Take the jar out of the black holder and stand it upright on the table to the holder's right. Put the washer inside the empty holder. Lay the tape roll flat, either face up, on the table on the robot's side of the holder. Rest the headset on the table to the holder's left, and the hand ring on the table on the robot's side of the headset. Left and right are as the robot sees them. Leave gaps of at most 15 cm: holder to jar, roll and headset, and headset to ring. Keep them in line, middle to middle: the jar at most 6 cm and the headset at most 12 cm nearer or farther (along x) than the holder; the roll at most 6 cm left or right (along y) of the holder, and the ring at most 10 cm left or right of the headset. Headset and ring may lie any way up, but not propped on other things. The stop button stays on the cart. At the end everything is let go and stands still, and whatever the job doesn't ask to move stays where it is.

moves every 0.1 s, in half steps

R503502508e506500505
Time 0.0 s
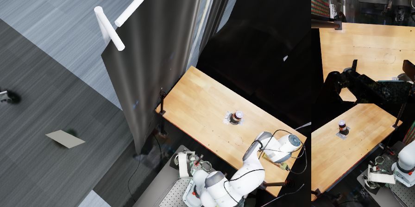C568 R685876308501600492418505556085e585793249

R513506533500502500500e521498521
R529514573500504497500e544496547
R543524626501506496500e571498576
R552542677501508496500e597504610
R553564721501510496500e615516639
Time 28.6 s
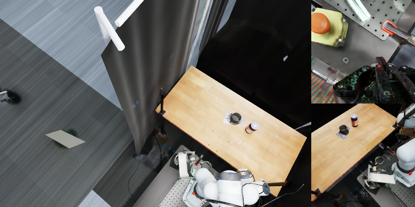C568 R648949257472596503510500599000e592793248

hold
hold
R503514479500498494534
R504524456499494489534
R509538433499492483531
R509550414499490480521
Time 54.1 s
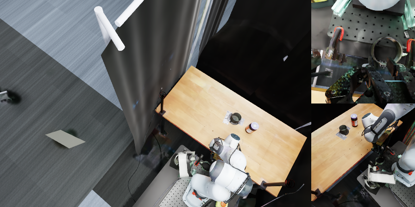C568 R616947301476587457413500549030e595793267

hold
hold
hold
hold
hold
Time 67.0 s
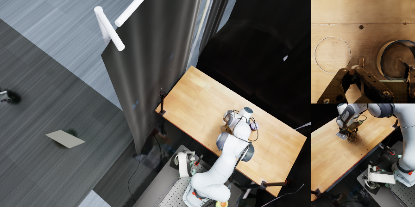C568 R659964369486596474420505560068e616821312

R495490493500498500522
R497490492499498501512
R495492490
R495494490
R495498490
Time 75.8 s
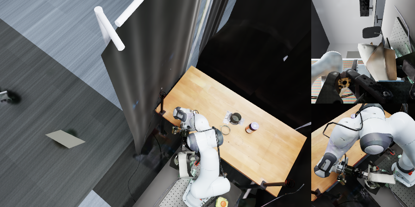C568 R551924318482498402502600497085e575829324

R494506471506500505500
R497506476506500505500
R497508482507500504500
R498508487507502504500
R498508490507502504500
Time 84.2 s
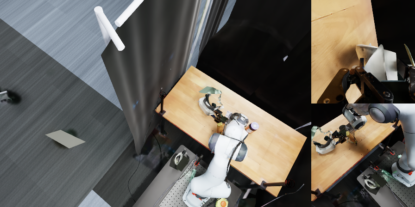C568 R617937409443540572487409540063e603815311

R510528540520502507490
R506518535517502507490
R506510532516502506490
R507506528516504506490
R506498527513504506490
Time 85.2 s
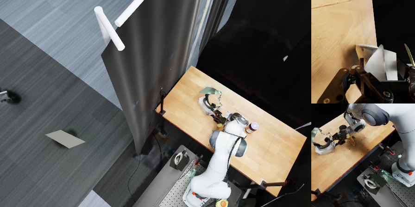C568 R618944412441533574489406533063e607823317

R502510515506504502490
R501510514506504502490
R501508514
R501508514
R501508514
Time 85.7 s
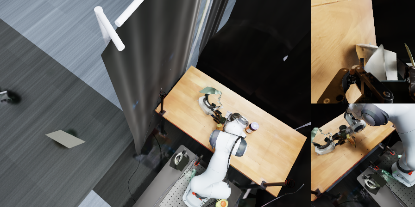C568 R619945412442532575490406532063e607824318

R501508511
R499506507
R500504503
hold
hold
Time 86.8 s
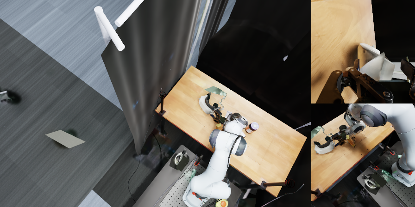C568 R618946414442530576491405530082e608826319

R501496499497500500506
R501494499
R503494500
R501494499
R501494499
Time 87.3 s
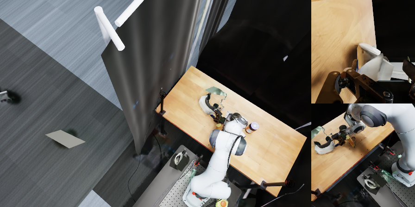C568 R619947414442530576490405531085e608826319

R501492499
R500492497
R500494497
R500500497493502502500
R500506497489504504500
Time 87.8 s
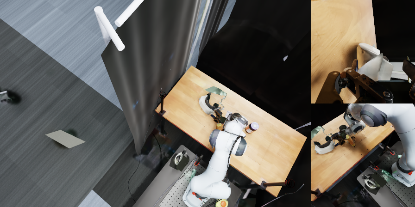C568 R619946414442532575491406532085e608826319

R497512497485504502500
R494516498482506503500
R492518501482506503500
R492518501480506504500
R490518499480504504500
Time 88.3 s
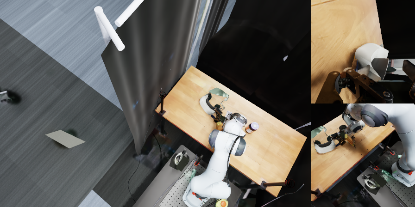C568 R620948414445538574494410542085e606824319

R491522498479504503500
R491524498479506503500
R494528498479506503500
R503528484482504503500
R514526469485502502500
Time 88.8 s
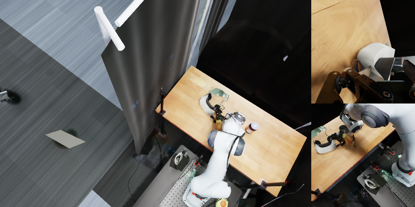C568 R619950413446545571497415552085e605823318

R528516453489502501500
R539508441494502500500
R541490427
R540472418496500502500
R513448404490492496500
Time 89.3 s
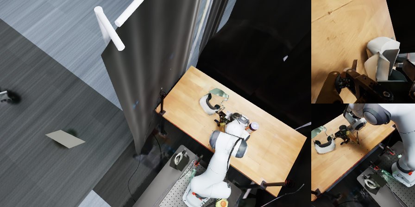C568 R628950404448551569495418557085e606820314

R482428396484484491500
R448418393475476486500
R425414394468474479500
R413426402468474479500
R411440408470476479500
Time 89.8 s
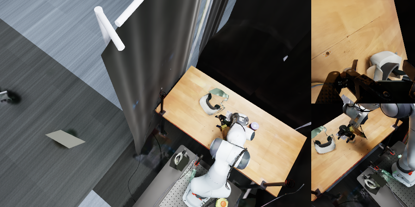C568 R622936388445567550477430568085e602805298

R421458414475480483500
R425476413475482483500
R426486411474482485500
R427492414475482486500
R423496416475480486500
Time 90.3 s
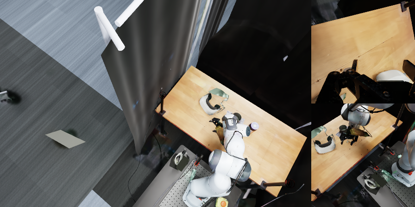C568 R610931374448580531460446574085e597797282

R420502419476480484500
R418506417475480483500
R435506437482486490500
R435510437482488490500
R436516433481486488500
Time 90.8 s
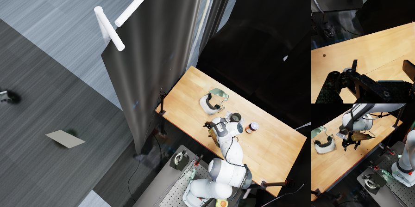C568 R599931363453587514447459574085e595794272

R429522424478484486500
R437520436482488490500
R432520435482486490500
R432522432481486488500
R427524425478484486500
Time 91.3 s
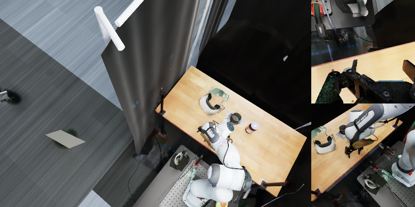C568 R588933353460592500437473573085e593793267

R437520436481486488500
R436520433481486488500
R438520432479486487500
R438520429478486489500
R438520432480486490500
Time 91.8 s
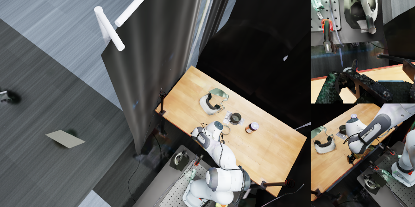C568 R577936343470594487429486569085e591793265

R454514446483490495500
R463512451484492497500
R469508454484492497500
R470508452484492497500
R469508454484492497500
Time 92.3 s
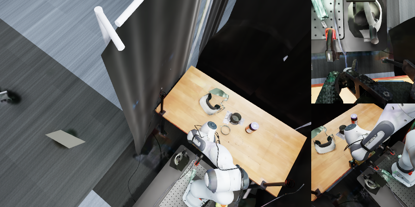C568 R572938338474595481425493566085e590793265

R470508458486494498500
R473508461486494498500
R476508460486496498500
R478508462486496498500
R478508462486496498500
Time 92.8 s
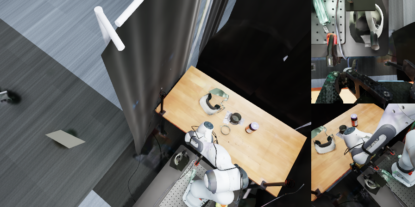C568 R568938336477595478423496564085e589793264

R482506466487496499500
R487506470489496501500
R490506472489498501500
R491506474490498502500
R491506474490498502500
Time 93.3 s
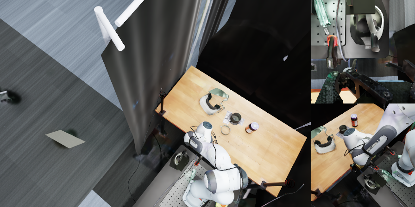C568 R568938334478595476423498564085e589793264

R493506475490498502500
R493506481492498501500
R494504489
R496504496
hold
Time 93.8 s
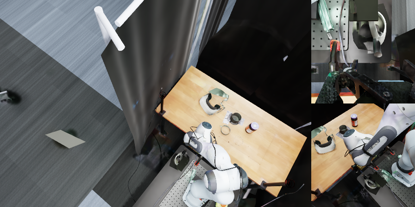C568 R567939331477594473422500563085e589793265

hold
hold
hold
R500498506
R500498506
R500498506
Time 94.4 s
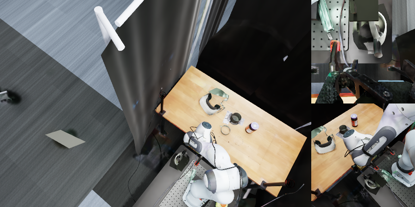C568 R567939331478593472422500563085e589793265

hold
hold
hold
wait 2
R488526495500496500471
R477550490500492500471
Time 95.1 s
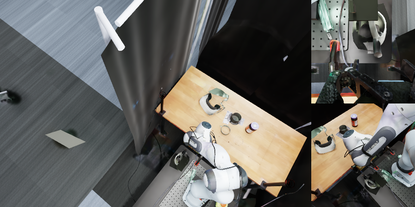C568 R566940331478593472422501562076e588793267

R469574486500490500474
R468584485501490501484
R471584485503490503494
R479574487503492503500
R488550492504494504500
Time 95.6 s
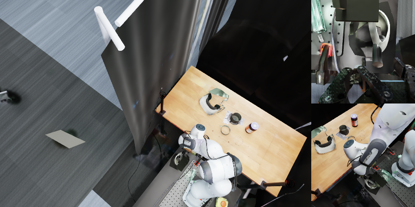C568 R561952328481593469419503559055e584795279

R493538493504496504500
R494530498506496505500
R494528498506496505500
R496526499506496502500
R497526497506498502500
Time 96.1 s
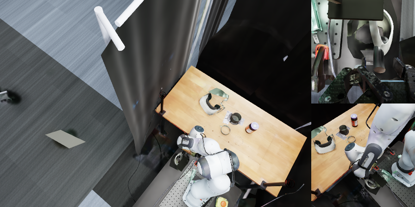C568 R560958327481593469419502558055e582797284

R497524497506498502500
R497524497504498504500
R497522497504498504500
R497518500506498502500
R500512503506498502500
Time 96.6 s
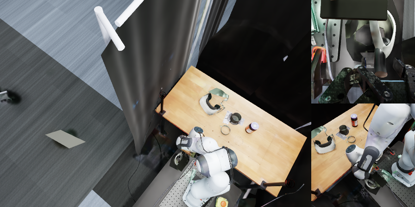C568 R559961326480593469419502558055e581799287

R500508506506498502500
R500504506506498502500
R500504506506498502500
R502504504506498502500
R501502501506498502500
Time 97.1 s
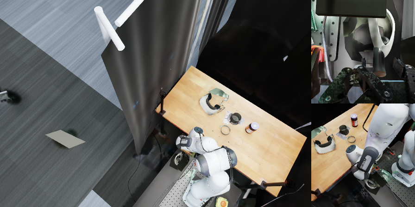C568 R559961327480593470419501558055e581799288

R504502498
R504502496
R502500494
R502498494
hold
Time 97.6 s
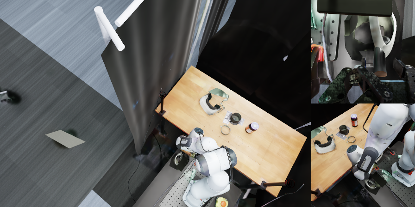C568 R559962326480594471418500557055e581799288

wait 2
R500496500
R499496501
R499496501500500500460
R500496500500500500460
R500496500500500500460
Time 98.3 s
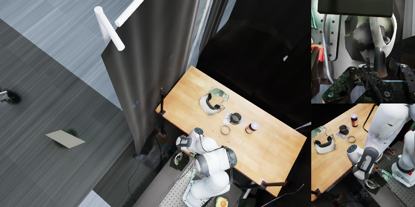C568 R559962326480594471418500557036e581799288

R500498500500500500460
R500498500500500500469
R501498499499500501475
R500498500500500500475
R500498500500500500475
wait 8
R506474505
R510450509
R530416532
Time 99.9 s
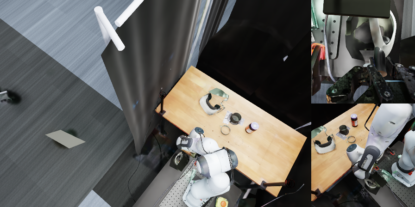C568 R560959327480594471417499556025e582798285

R550390555
R561398570499508501490
R568414577499512501490
R570438575497514500490
R555464559496512499490
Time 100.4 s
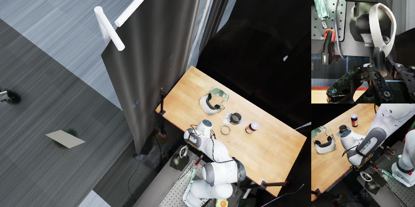C568 R569942338477594474420496559025e588794274

R551484561494524500490
R551496566493538505490
R551506572493550507490
R551514575494556510490
R550520576492558512490
